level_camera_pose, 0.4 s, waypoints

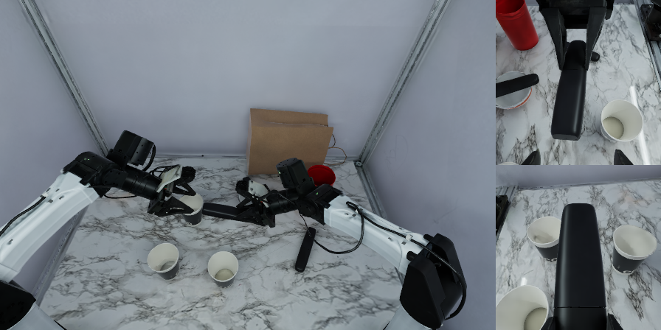R -4 613 395, -88 47 2, 4 3 100, 33. L -136 552 386, 80 60 3, 3 1 -100, 51. Camera 853, 2 73 68, 100 -2 0
R499653349412547502504503600033 L466638346580560503503501400051

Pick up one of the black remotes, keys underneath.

R498650348411545500500501600000 L467637347582557499500498400050
